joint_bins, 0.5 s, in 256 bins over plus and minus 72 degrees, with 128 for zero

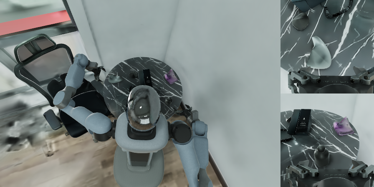R joints -118 70 70 136 26 -29 -31, 298 -321 153, 78 25 -58, 29 -96 -1, 103. L joints -4 -34 29 -64 -3 -11 82, 573 354 146, 13 -38 -92, -95 21 -22, 103. Camera -193 11 1282, 47 0 -88, 3 -100 1

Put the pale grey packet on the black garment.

128 128 128 128 128 128 128 255 114 116 142 148 123 121 132 255
